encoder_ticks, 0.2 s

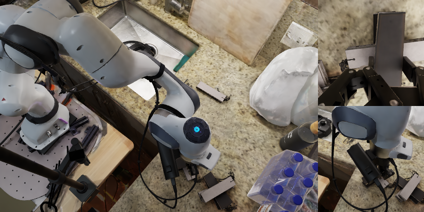R joints -46 26 -30 -114 19 137 -45, 596 162 202, 4 0 -100, -75 66 -3, 44. Camera 627 -63 1157, -24 33 -91, 81 59 0
1521,2343,1710,750,2265,3612,1531,44

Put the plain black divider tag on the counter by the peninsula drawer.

1523,2339,1708,751,2262,3607,1534,4
